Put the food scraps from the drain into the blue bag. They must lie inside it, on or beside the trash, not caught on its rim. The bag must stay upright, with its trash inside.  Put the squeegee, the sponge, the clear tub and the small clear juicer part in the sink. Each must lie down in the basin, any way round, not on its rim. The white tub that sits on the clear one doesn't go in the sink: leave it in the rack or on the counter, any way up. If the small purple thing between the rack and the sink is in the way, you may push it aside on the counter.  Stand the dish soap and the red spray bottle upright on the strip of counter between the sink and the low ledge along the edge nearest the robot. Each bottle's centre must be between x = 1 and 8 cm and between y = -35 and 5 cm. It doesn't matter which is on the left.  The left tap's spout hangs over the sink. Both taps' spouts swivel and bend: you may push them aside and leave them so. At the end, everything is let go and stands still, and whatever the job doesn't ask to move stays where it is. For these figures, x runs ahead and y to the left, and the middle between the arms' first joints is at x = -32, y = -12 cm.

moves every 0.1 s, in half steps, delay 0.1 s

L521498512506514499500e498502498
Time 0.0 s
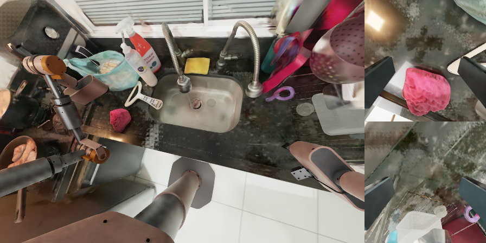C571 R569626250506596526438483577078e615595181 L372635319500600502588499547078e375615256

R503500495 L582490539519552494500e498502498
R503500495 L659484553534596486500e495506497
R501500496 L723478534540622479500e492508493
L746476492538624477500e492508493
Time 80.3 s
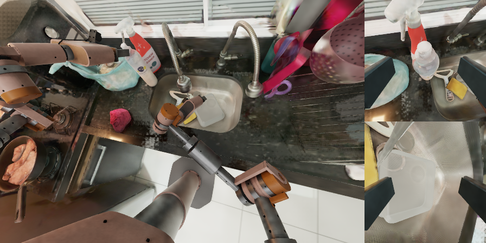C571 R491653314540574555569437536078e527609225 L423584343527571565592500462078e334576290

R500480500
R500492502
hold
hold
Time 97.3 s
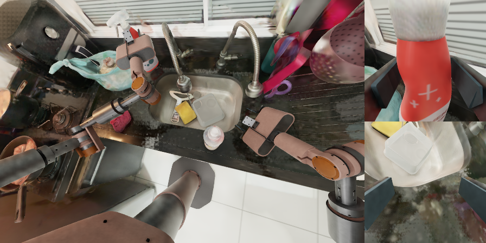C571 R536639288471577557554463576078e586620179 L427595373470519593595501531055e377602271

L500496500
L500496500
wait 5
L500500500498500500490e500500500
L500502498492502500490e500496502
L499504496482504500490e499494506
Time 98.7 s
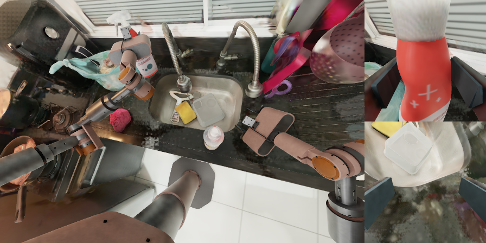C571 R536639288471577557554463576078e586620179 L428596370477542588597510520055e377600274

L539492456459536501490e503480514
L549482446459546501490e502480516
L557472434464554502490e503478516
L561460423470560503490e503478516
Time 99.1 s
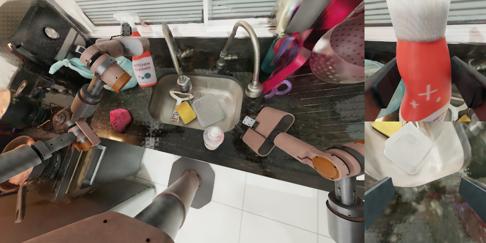C571 R536639288471577557554463576078e586620179 L437593359502566575598515485055e378596277

L563450414478566503490e503478514
L557444407484570503490e503480514
L549442407491568504490e503480512
L539442409497562503490e503482512
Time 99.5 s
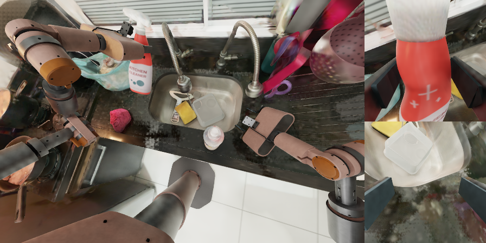C571 R536639288471577557554463576078e586620179 L449583341532576557578514439055e378592280

L531448417500556502490e502484510
L523456429502548502490e502488508
L514466446504536501490e501490506
L509480467504522499490e500496502
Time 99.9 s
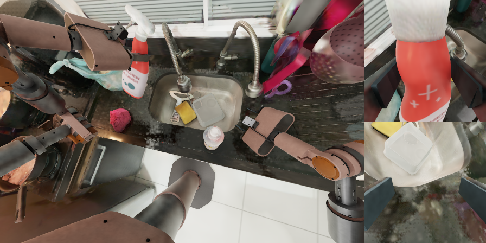C571 R536639288471577557554463576078e586620179 L454574327548575545552516416055e379589281

L503492487502510500490e500498500
L501498496
hold
hold
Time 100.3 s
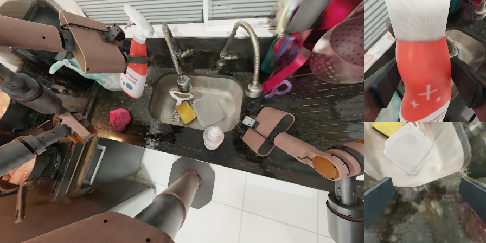C571 R536639288471577557554463576078e586620179 L454573325550575543549517415055e378590281

hold
L510508492498506500490e500504498
L529532475496522499490e492520490
L553560451494542493490e479542478
L571582423491556488490e466560467
L579590394487564480490e459572456
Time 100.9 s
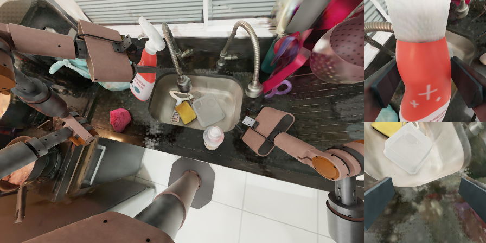C571 R536639288471577557554463576078e586620179 L464582316563573526525513404055e375596277

L578586370485566469490e452578443
L569568358483562459490e446580434
L555546361481552453490e445574430
L540522374478540449490e447566430
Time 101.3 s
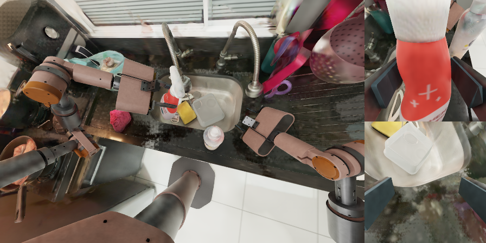C571 R536639288471577557554463576078e586620179 L478596289584553486482504402055e365610265

L524506398478528449490e450558431
L514496425480516455490e457546438
L506494452482506467490e467532452
L502494473487502480490e479518472
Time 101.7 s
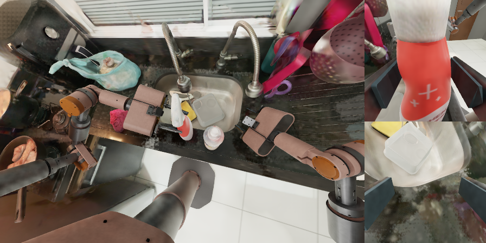C571 R536639288471577557554463576078e586620179 L482596272593522470469501405055e357620254

L500498490494500493490e493508487
hold
hold
L502496498
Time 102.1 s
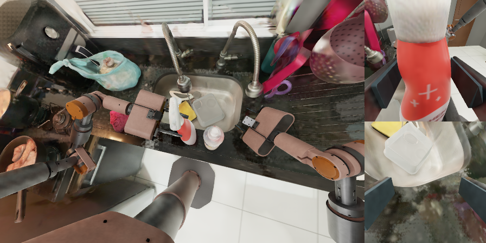C571 R536639288471577557554463576078e586620179 L482596271593519469469500405055e355621251

L502498498
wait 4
L500512498
L500524498
L500530500
L500530500
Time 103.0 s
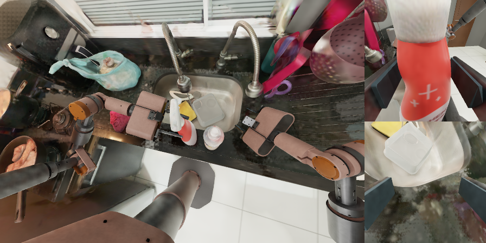C571 R536639288471577557554463576078e586620179 L483599271593518469469500405055e354622250

L500522500e486498503
L500510500500500500524e487496507
L498504500500502500524
L498502500500502500514
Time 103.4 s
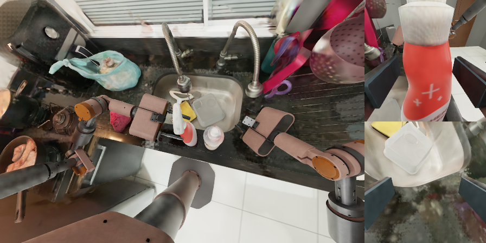C571 R536639288471577557554463576078e586620179 L483600271593517469468500405078e353622250

hold
L500504500
hold
L489500505
L477498509
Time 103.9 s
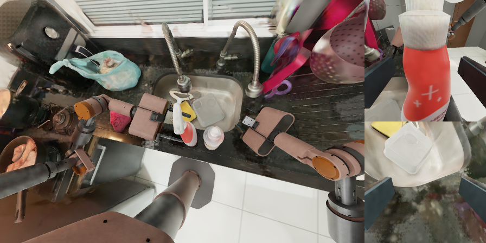C571 R536639288471577557554463576078e586620179 L482601271593517468468499405078e352622250

L472496510
L472496510
L472496510
L474496510
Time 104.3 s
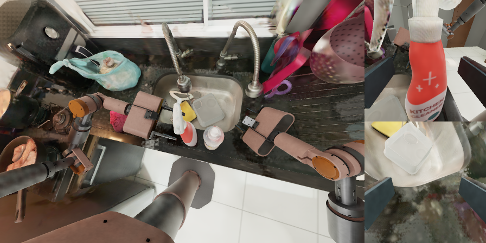C571 R536639288471577557554463576078e586620179 L476600273593517468468499405078e349622251

L483498506
L487492505
L485482505
L483476506
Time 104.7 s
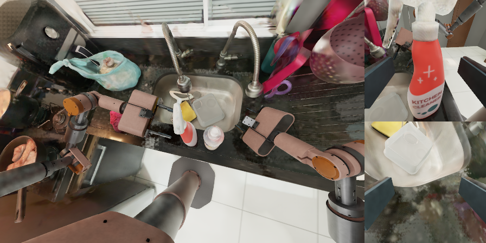C571 R536639288471577557554463576078e586620179 L473598274593517468468500405078e346621252

L483478506
L483478506
L483478506
L483476506
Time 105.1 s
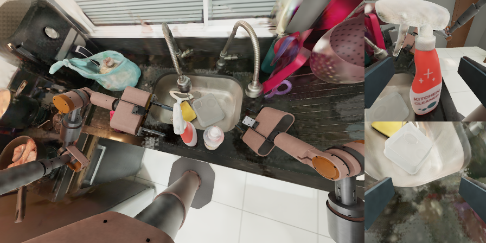C571 R536639288471577557554463576078e586620179 L470593275593517468468500405078e344619254

L483476506
L489486505
L497496503e490494508
Le491494506
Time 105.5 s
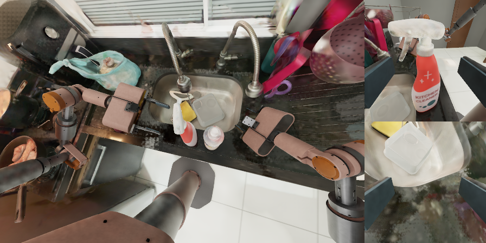C571 R536639288471577557554463576078e586620179 L467589276593517469468500405078e343618255

hold
hold
hold
hold
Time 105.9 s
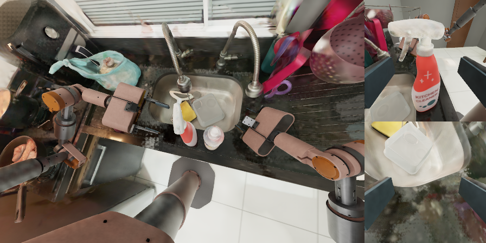C571 R536639288471577557554463576078e586620179 L467589276593517468468500405078e342618256

hold
hold
hold
hold
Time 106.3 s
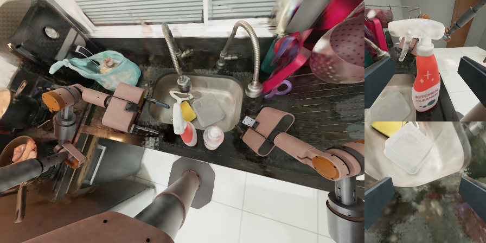C571 R536639288471577557554463576078e586620179 L467589276593517468468500405078e342618256

hold
hold
hold
hold
